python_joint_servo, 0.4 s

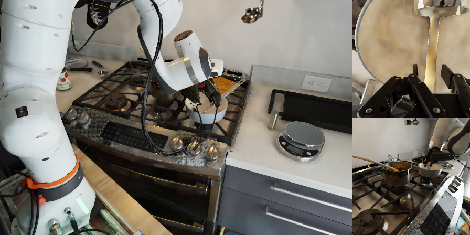R joints -16 23 6 -126 -55 174 62, 636 -62 98, 43 -15 -89, 32 95 -1, 43. Camera -78 -522 640, 58 56 -60, 69 -73 -2
arm.servo_j([-0.276, 0.406, 0.104, -2.194, -0.968, 3.035, 1.081])
arm.gripper.move(0.043)

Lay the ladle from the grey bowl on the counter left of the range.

arm.servo_j([-0.270, 0.404, 0.098, -2.195, -0.968, 3.037, 1.083])
arm.gripper.move(0.040)
